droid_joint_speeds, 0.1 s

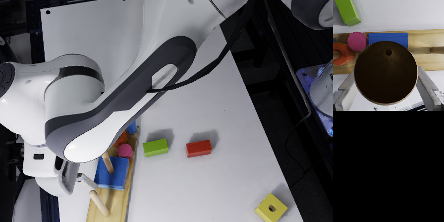R joints 0 46 5 -79 4 111 -111, 666 68 63, -25 9 -96, 37 93 -1, 77. Camera 575 371 815, -12 -47 -87, -97 24 0

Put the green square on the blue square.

[-0.23, -0.10, 0.00, 0.16, 0.12, -0.26, 0.38, 0.00]
